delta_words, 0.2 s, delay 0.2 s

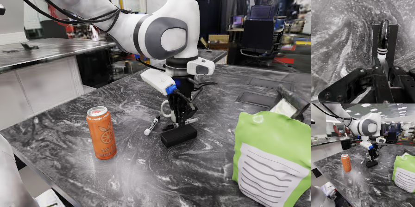R 65 328 496, -1 100 -2, -44 1 90, 12. Camera 402, -2 46 89, 100 4 0

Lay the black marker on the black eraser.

R right 3 down 4 near 1 tipaway 1 tipright 1 close 11
